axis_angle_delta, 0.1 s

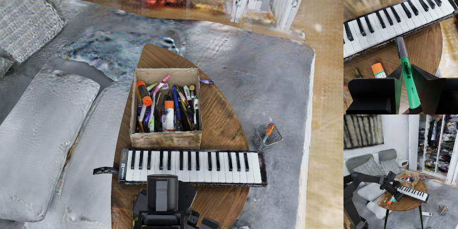R 358 2 82, 49 -18 -85, -32 -95 1, 14. Camera 152 -6 802, 55 8 -83, 13 -99 -1

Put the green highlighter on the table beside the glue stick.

position: -1.3 -0.1 -4.2; rotation: 0.10 1.00 0.03 0.3; gripper: 1.0
